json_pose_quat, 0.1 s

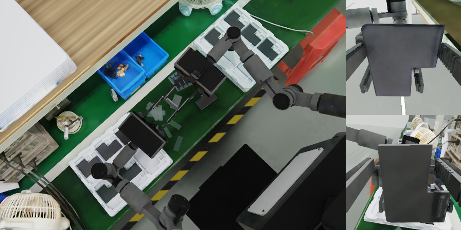R 467 12 270, -7 99 -13, 99 8 7, 56. L 481 26 221, 6 -96 26, 99 8 7, 65. Camera 268 208 1187, 18 -17 -97, -70 -72 0
{"right": {"position": [0.467, 0.012, 0.270], "rotation": [0.467, -0.492, -0.568, -0.465], "gripper": 0.056}, "left": {"position": [0.481, 0.026, 0.221], "rotation": [0.596, 0.433, 0.428, -0.524], "gripper": 0.065}}

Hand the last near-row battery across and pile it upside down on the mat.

{"right": {"gripper": 0.052}, "left": {"gripper": 0.054}}
